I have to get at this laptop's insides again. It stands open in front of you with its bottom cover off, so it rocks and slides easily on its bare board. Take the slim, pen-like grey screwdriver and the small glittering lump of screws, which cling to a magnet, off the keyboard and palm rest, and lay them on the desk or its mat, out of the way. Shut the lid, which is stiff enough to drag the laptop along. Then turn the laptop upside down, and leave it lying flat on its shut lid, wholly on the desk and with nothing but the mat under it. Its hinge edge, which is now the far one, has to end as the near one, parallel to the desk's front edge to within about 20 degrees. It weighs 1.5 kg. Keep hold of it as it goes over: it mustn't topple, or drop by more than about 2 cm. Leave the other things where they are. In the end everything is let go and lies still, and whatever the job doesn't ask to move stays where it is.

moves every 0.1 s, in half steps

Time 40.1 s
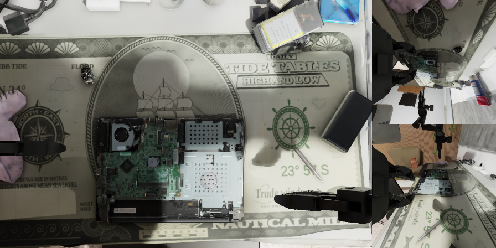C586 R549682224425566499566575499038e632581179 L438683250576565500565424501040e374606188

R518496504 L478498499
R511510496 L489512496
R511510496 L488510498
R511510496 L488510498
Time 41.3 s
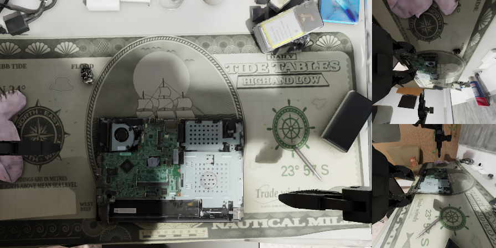C586 R551681225426567499567574500038e632580178 L435682250574567501567426500040e373604188

hold
hold
hold
hold
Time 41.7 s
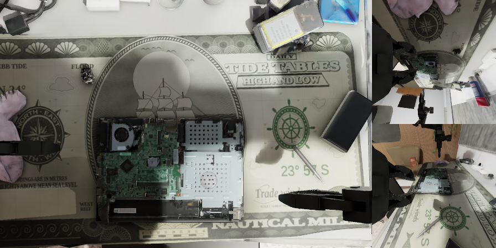C586 R552681225426567499567574500038e632580178 L435682250574567501567426500040e373604188

hold
hold
hold
hold
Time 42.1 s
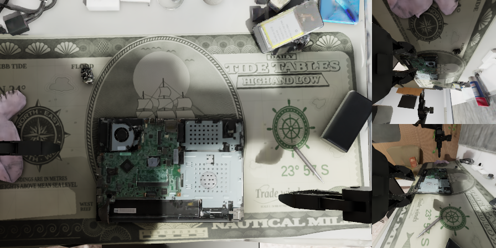C586 R552681225426567499567574500038e632580178 L435682250574567501567426500040e373604188

done
